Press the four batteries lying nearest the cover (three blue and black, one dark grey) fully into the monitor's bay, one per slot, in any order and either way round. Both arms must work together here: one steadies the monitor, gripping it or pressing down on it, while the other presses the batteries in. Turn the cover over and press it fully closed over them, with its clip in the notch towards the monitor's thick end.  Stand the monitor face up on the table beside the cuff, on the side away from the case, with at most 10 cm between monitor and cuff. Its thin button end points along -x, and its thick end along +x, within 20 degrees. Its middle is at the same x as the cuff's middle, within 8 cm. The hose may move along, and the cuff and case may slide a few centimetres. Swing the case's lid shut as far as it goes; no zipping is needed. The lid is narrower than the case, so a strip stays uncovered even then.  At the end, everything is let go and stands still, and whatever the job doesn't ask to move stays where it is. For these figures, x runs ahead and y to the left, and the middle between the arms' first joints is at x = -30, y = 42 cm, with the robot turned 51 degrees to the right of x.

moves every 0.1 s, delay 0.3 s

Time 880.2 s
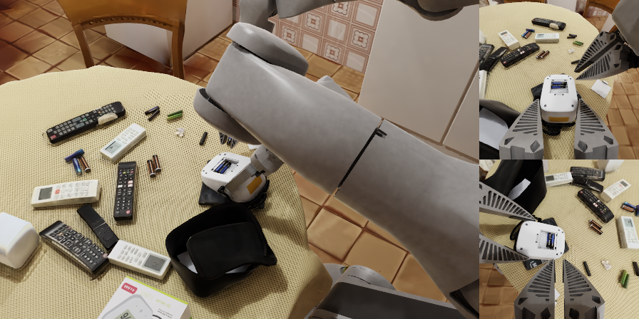C548 R491705442479594474414495551019e586603431 L500704416459587528558501582093e507567343

R502503518507496502500
R501502516505497502500
R501502513504497502500
R501502511504498501500
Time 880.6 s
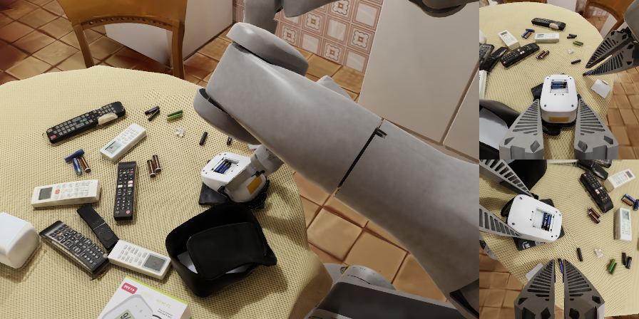C548 R493707453478596485411486543019e588603433 L500704416459586528558501582093e507567343

R501501507502498501500
R500500506502498501500
R501502506
R501502504502499500500
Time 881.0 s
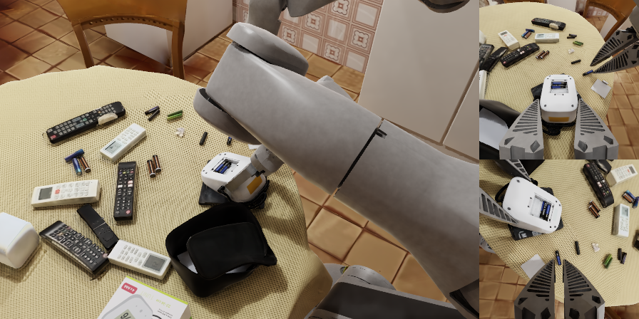C548 R493708459476597490410482539019e589601434 L500704416459586529558501582093e507567343

R501502503
R501501504501499500500
R501501504501499501500
R501503499
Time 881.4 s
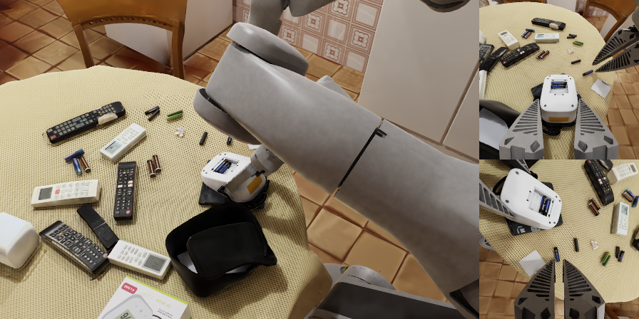C548 R493708461476597492409481537019e590601434 L500704416459586529558501582093e507567343

hold
hold
hold
R499502497
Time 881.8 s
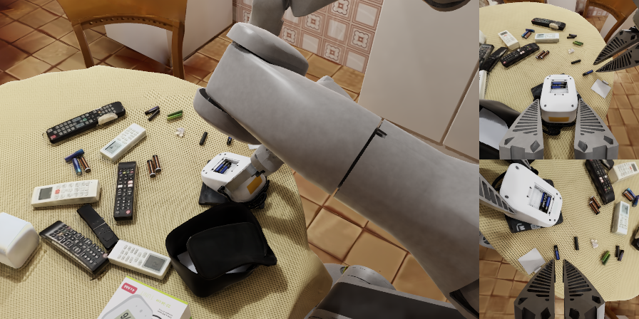C548 R494709462475597493409479536019e590601435 L500704416459586529558501582093e507567343

R498505494500499500500
R499508490
R499510488
R500510489500499499500
R499509492
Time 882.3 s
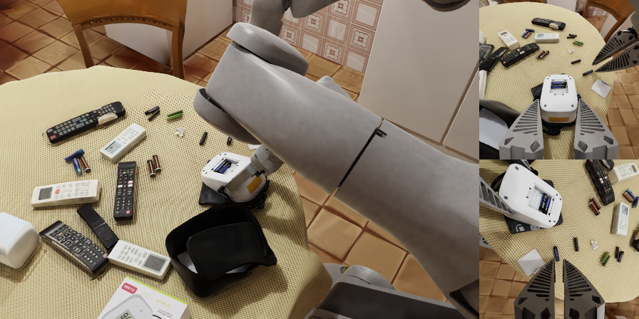C548 R493709461475597493409479536019e590601435 L500704416459586529558501582093e507567343

R499510493
R500508496
R500507496
R499507497
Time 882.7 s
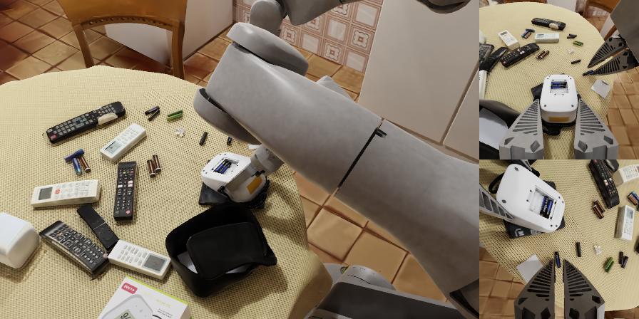C548 R492712458475597493408479535019e589602434 L500704416459586529558501582093e507567343

R499507497
R499506495
R500505495
R500504495
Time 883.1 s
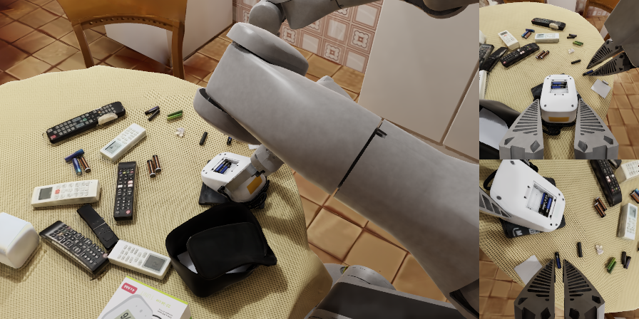C548 R492714458475597494409479535019e589604433 L500704416459586529558501582093e507567343

R500504496499499500493
R500504496499499500493
R501503495
R501502495
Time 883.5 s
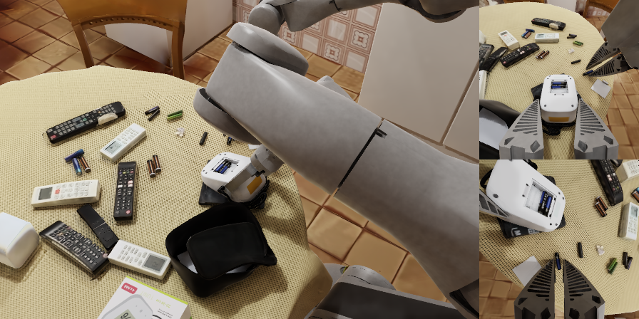C548 R492715458475597493409479535018e588605432 L500704416459586529558501582093e507567343

R500502497
hold
R501502496
R501501497
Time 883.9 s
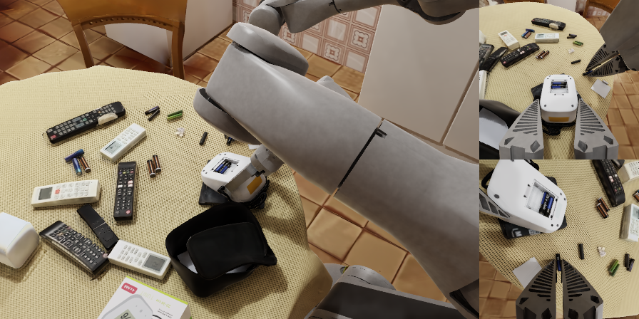C548 R492715458475597493408479534012e588606432 L500704416459586529558501582093e507567343

hold
hold
hold
R500499499
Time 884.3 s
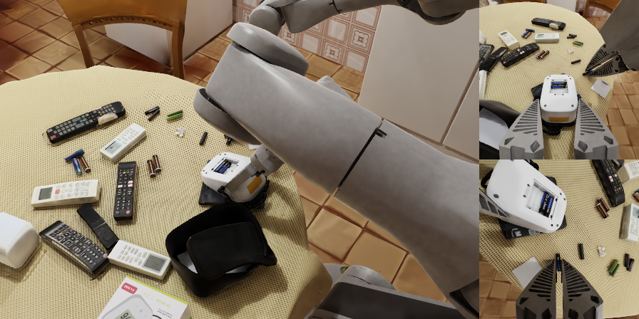C548 R492716457475597493408479534012e588606432 L500704416459586529558501582093e507567343

R500498499
R500499499500500499495
R500499500500501500495
Re501498502
R500499502
R500499502
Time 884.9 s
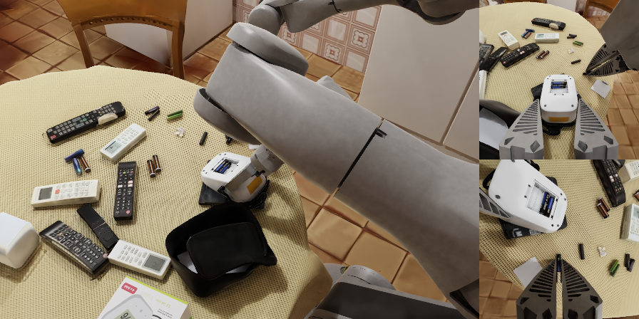C548 R492715457476597493408480534009e588606432 L500704416459586529558501582093e507567343

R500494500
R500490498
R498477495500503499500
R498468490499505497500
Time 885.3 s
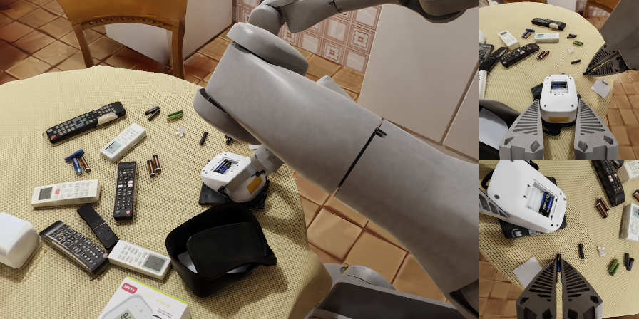C548 R492715457476597493408480534009e588604432 L500704416459586529558501582093e507567343

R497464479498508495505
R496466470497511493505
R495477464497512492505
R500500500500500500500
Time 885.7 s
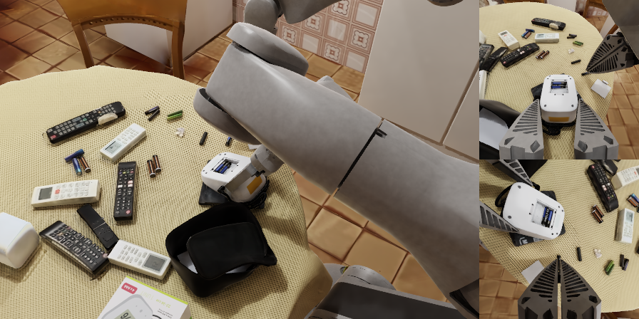C548 R492707452479597492409484539002e588598434 L500704416459586529558501582093e507567343

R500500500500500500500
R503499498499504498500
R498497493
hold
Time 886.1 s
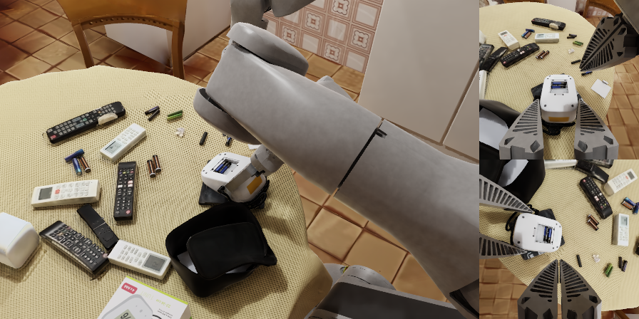C548 R491701445484598491412490547003e585592433 L500704416459586529558501582093e507567343

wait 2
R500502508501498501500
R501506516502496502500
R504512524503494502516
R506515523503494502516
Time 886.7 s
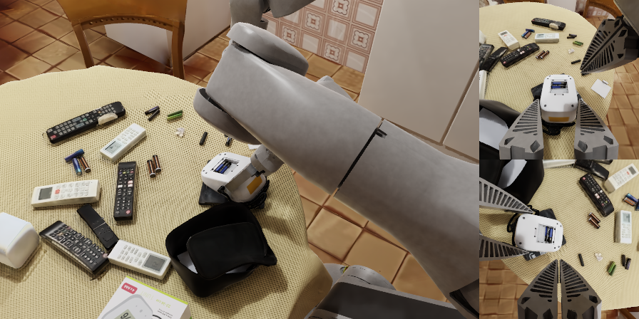C548 R491700444485598491413491549003e584593432 L500704416459586529558501582093e507567343

R506514520502494502509
R505511517502495502500
R505510514502497501500
R504508509
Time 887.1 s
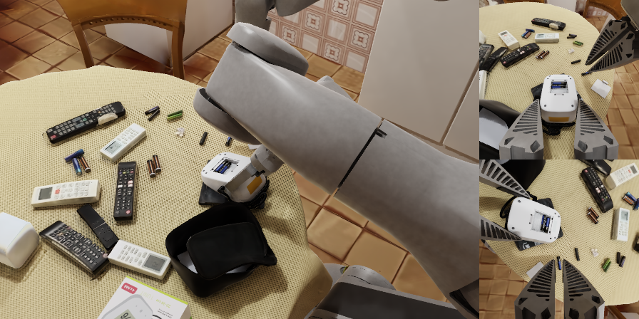C548 R492703452482598493410486542018e586595433 L500704416459586529558501582093e507567343

R504507507501498500500
R503507506501497500500
R503507506
R504507504500498500500
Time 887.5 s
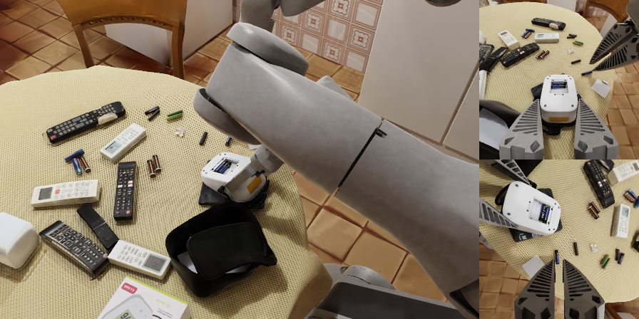C548 R492705457480598494409484538019e587598433 L500704416459586529558501582093e507567343

R503506503500497500500
R503505505
R503506504501498500500
R502505501
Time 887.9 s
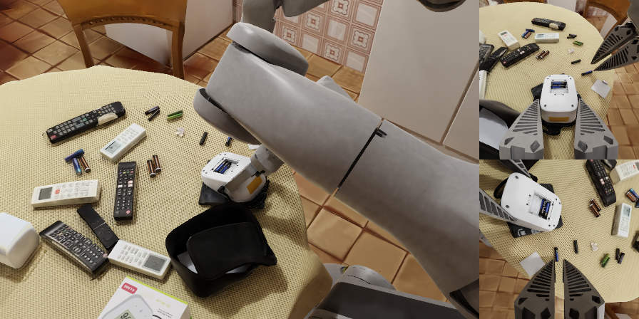C548 R493707460479598494408483536019e587600433 L500704416459586529558501582093e507567343

R503504500
R502503501
R502502501
R502502500
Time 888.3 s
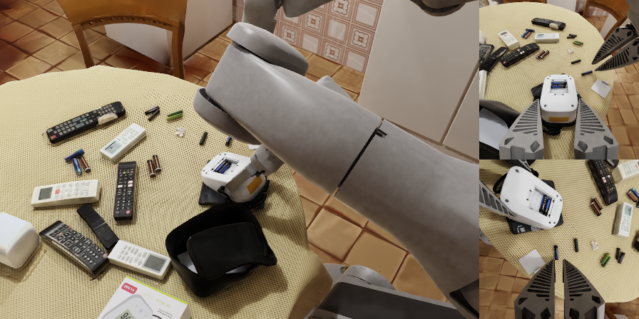C548 R493708461479598494408482534019e587602432 L500704416459586529558501582093e507567343

R502503500
R502502502
R502501500
hold
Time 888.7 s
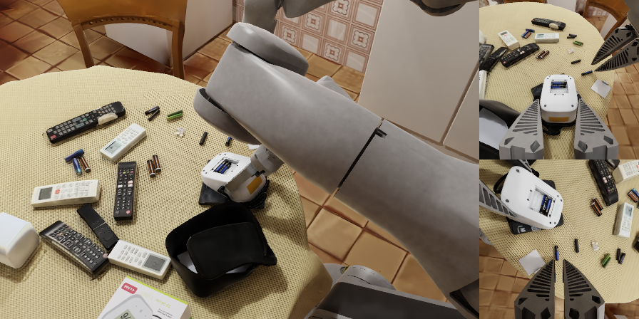C548 R493708461479598495408482534019e587602432 L500704416459586529558501582093e507567343

hold
R499498502
R499499502
R499499502
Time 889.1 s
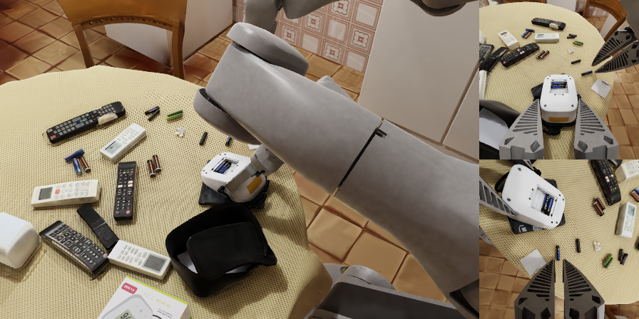C548 R494709460480598494407483534019e587602432 L500704416459586529558501582093e507567343

hold
R500501498
R500501498
R500501498
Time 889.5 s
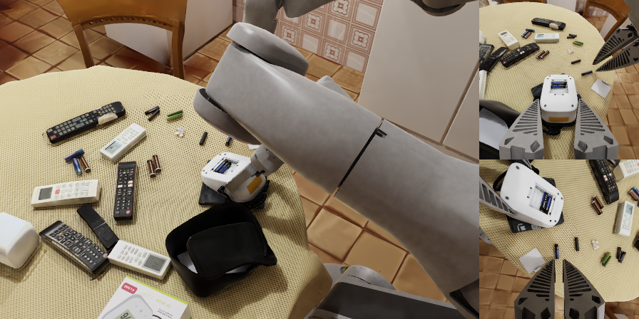C548 R493708462479598495408482534019e587602432 L500704416459586529558501582093e507567343

R501501498
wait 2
R500499502
R500499502
hold
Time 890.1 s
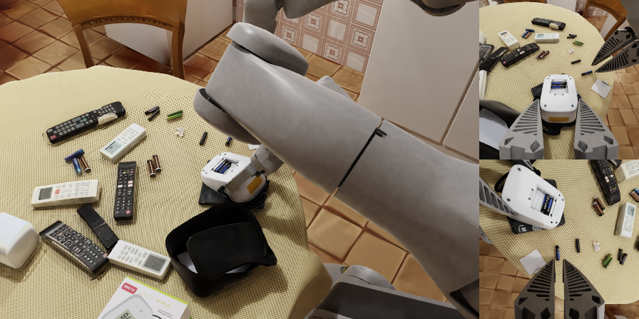C548 R493708461480598494407483533019e587602432 L500704416459586529558501582093e507567343

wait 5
R499503497
R498505494
R497509490500499500500
R497510488
R499511488499498499500
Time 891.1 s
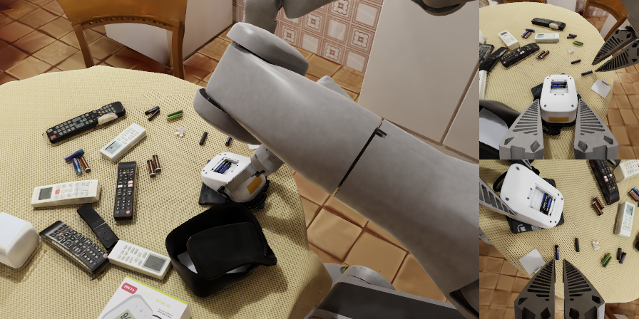C548 R493708461479598495408482534019e587602432 L500704416459586529558501582093e507567343

R499510491
R499510491
R499509491
R499507493
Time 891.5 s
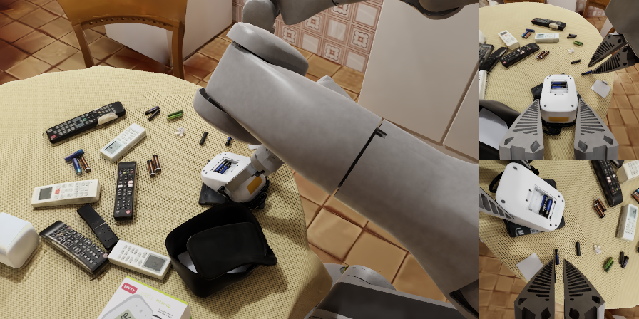C548 R492711458479598495407482533019e586603431 L500704416459586529558501582093e507567343

R498506494
R498506495
R500506495
R500506494
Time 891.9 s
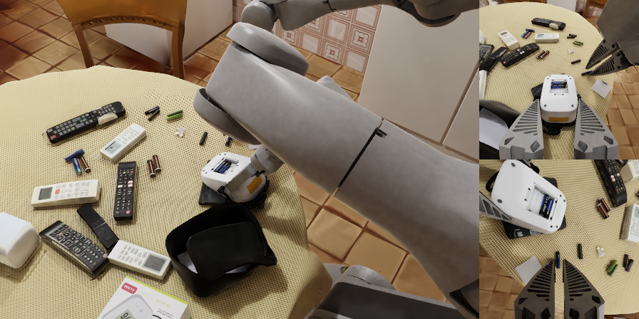C548 R491713457480598495407482533019e585606429 L500704416459586529558501582093e507567343

R500504495
R500504495500499500493
R501504495500499500493
hold
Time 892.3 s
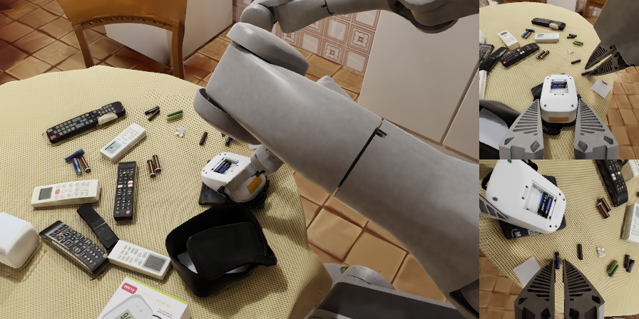C548 R491714457479598495407482533019e584607428 L500704416459586529558501582093e507567343

hold
hold
hold
hold
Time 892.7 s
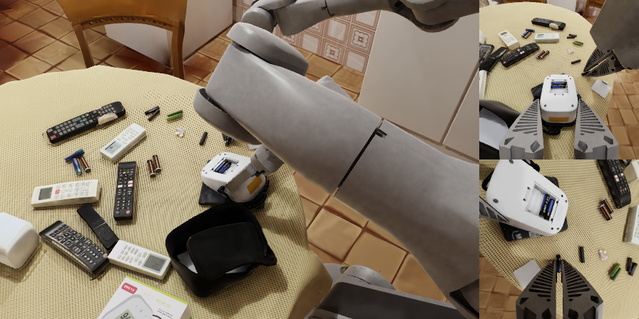C548 R491716456479598494407482532011e584607428 L500704416459586529558501582093e507567343

hold
R499501500
R499501500500500500496e498504496
R501502496
R501502496
R501502498
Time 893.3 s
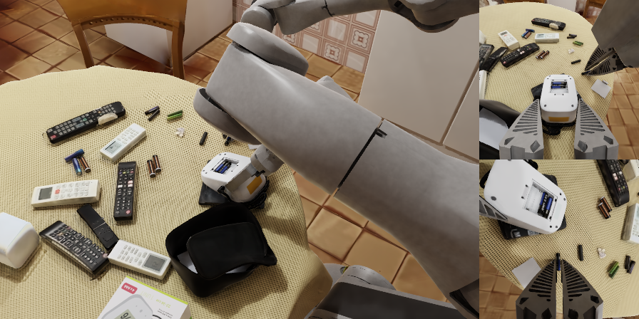C548 R491715457479598495407482532010e584607428 L500704416459586529558501582093e507567343

R501502499
R501502498
R501502498
R501502498
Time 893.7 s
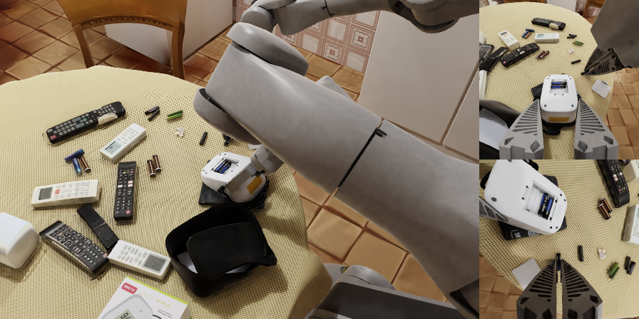C548 R491715456479598495407482532008e584608428 L500704416459586529558501582093e507567343

R501502498
R501502498
R501502498
R501502498
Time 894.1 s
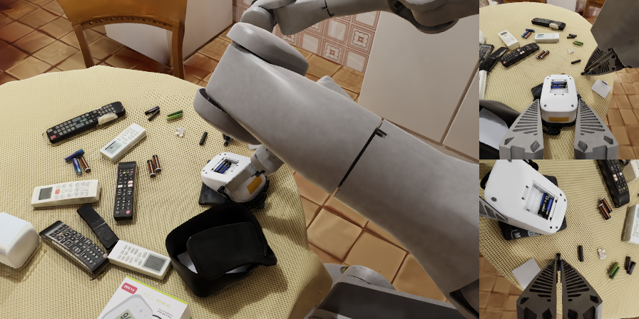C548 R491715456479598495407482532008e584608428 L500704416459586529558501582093e507567343

R501502498
R501502498499500500507
R501502498499500500507
R501501498500500499505
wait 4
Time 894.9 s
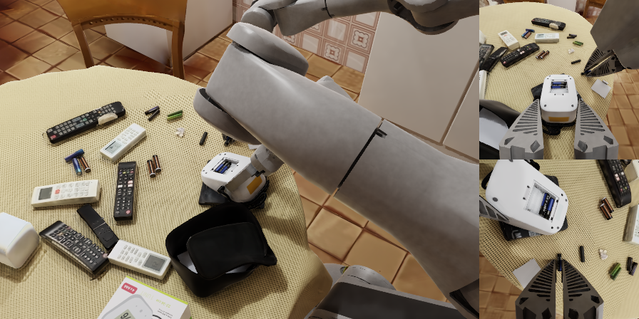C548 R491716456480598495407482532014e584608428 L500704416459586529558501582093e507567343

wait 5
R500501501
hold
R499501498
R499502498
R500500500
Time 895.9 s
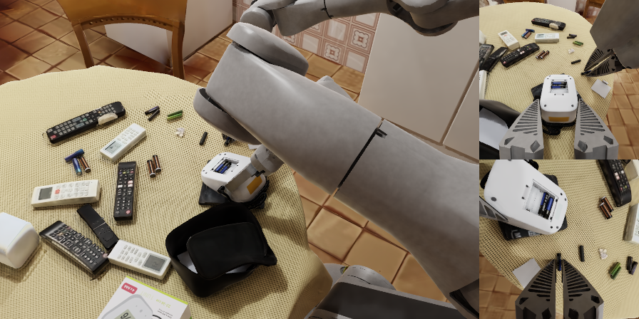C548 R491716456480598495407483532014e584609427 L500704416459586529558501582093e507567343

hold
R500499500
hold
hold
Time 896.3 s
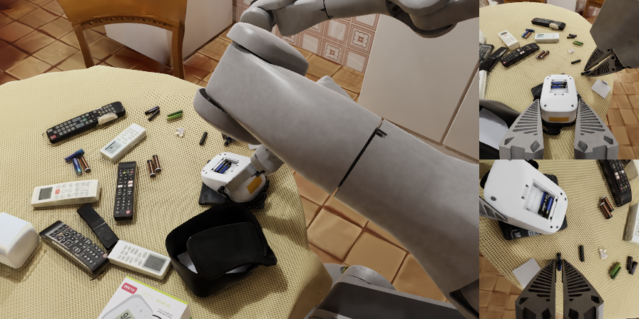C548 R491716457480598495407483532014e583609427 L500704416459586529558501582093e507567343

R500500501
R499500501
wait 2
R500500500500500500493
R500500500500500500493
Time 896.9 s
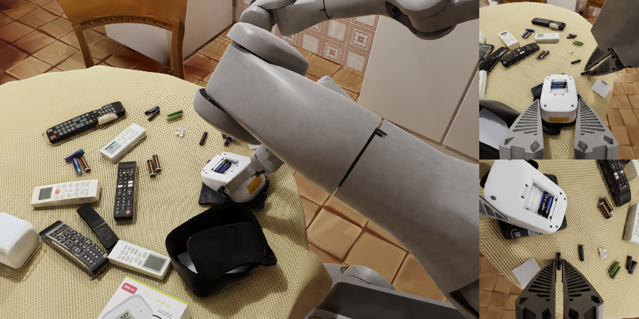C548 R491716457480598495407483532014e583610426 L500704416459586529558501582093e507567343

hold
hold
hold
hold
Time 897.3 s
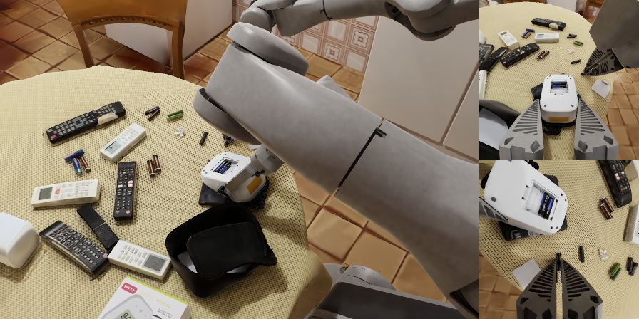C548 R491716456480598495407483532009e583610426 L500704416459586529558501582093e507567343

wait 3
R500497500
R500493500
R499481499500502499500
R499472497500503499500
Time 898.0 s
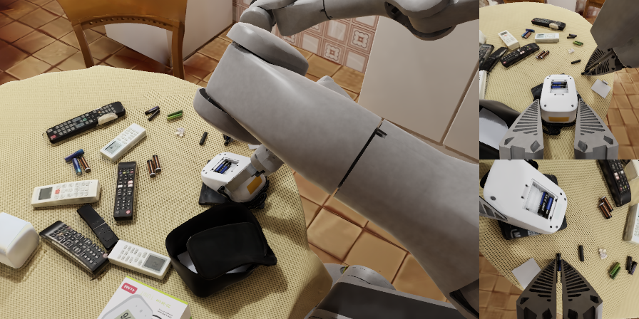C548 R491716456480598495407483532009e583609426 L500704416459586529558501582093e507567343

R498465486499506497500
R498462479498508495500
R497470472497509494500
R496480467497509494500
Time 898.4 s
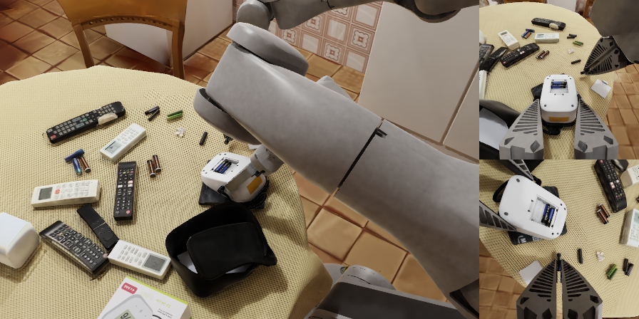C548 R491709453483598494407486534009e584602430 L500704416459586529558501582093e507567343

R497489470497508494500
R497493474497507495500
R497497477498506496500
R499501478498505496500
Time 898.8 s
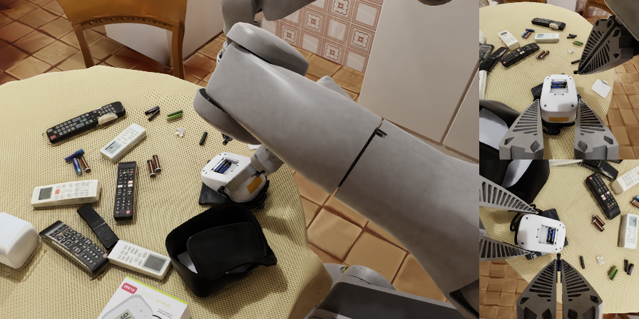C548 R491700441491599491411496546009e580595428 L500704416459586529558501582093e507567343

R500501482498505496500
R500501485498504497500
R499501488498503498500
R500500490498503499500
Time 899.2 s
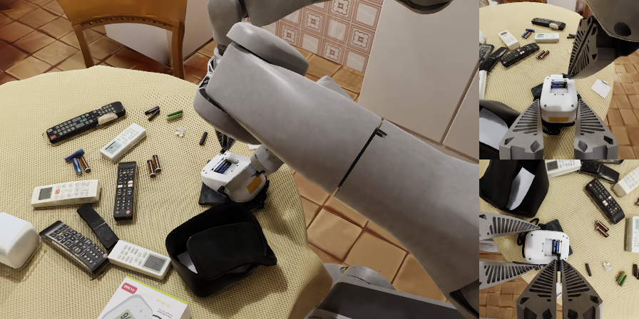C548 R491699433496599489415502552009e575596423 L500704416459586529558501582093e507567343

R500500491499503499500
R500499494
R498498494499502499500
R498498495e494502491
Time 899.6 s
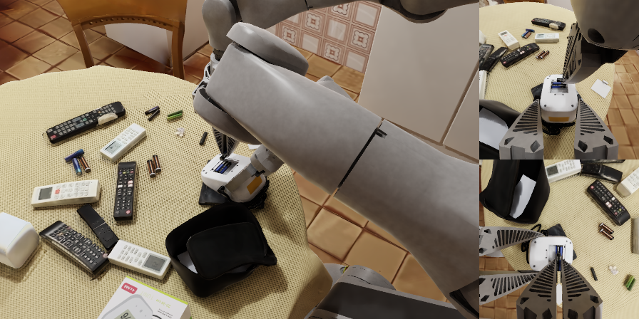C548 R491699428498599487417506555009e573597420 L500704416459586529558501582093e507567343

R499500493499502499500
R500501494
R501501497
hold
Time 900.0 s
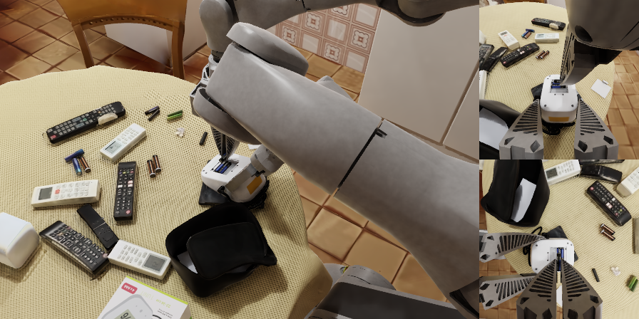C548 R490699426499599486418507557009e572598418 L500704416459586529558501582093e507567343

hold
hold
hold
hold
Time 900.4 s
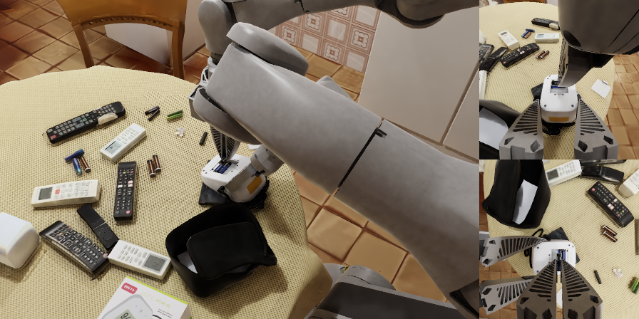C548 R490699425500599486418508557009e571598417 L500704416459586529558501582093e507567343

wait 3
R500502500
R501505500
R503508498500500499500
R505511497
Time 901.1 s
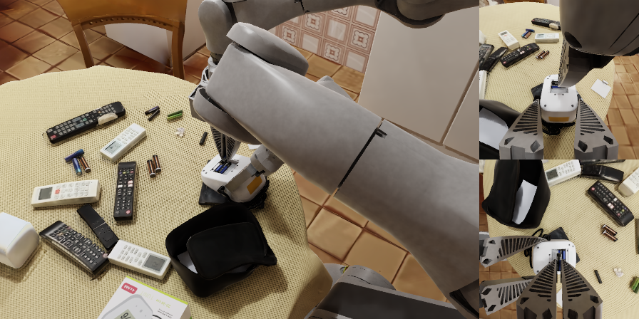C548 R491699425499599486419508558009e572598417 L500704416459586529558501582093e507567343

R505510496
R504508497
R503505498500501499507
R502503499500501499507
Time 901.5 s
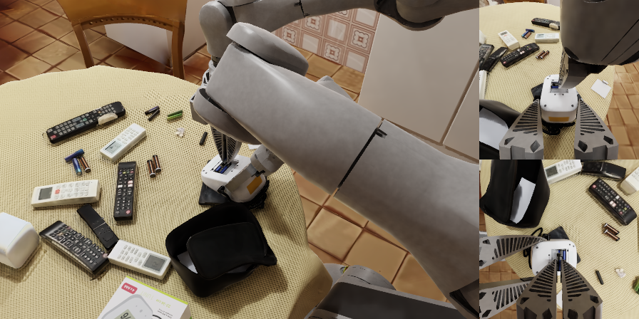C548 R491701425500599486419508558009e572599417 L500704416459586529558501582093e507567343

R501502498500500499506
R502502497
R501503497
hold
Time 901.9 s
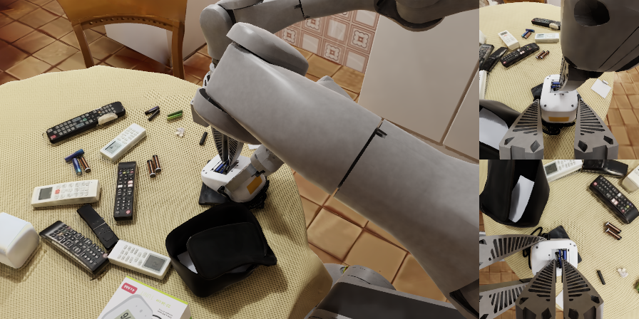C548 R492702425500599486420508559014e572600417 L500704416459586529558501582093e507567343

Re500497501
Re501496502
R498494502
R498489504
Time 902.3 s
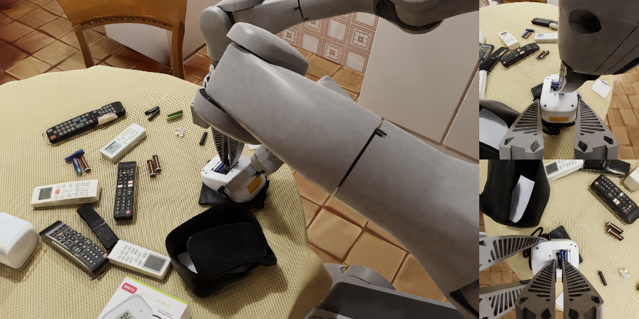C548 R492703425501599486420509559015e571600416 L500704416459587528558501582092e507567343

R498488506495500504500
R498488507491501507500
R499491508490502508500
R499494507491502507500
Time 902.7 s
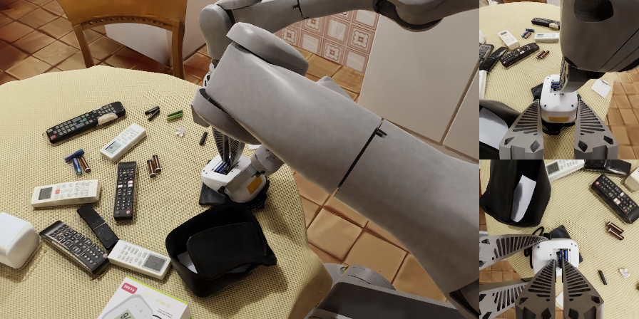C548 R492702425501599485419509558015e572598418 L500704416459587529558501582092e507567343

R499497505495501504500
R499499501
R498499498
R498498498
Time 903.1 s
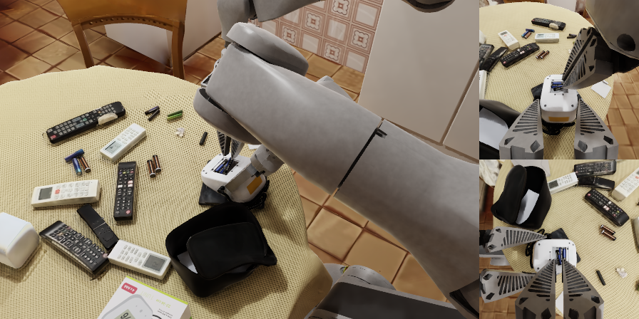C548 R492699427492596473419509558015e578596426 L500704416459587528558501582092e507567343

R497498499
R497498500
R498499499
R500500497
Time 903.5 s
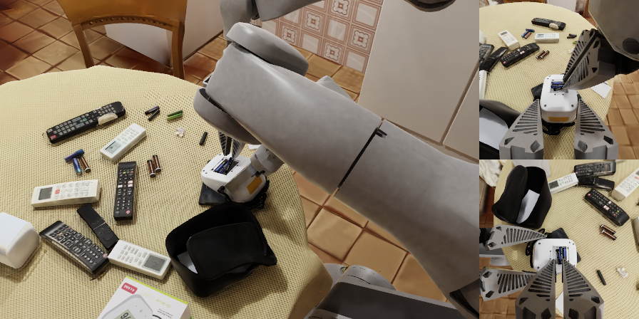C548 R493699427491596473419509558015e579597427 L500704416459587528558501582092e507567343

hold
hold
hold
hold
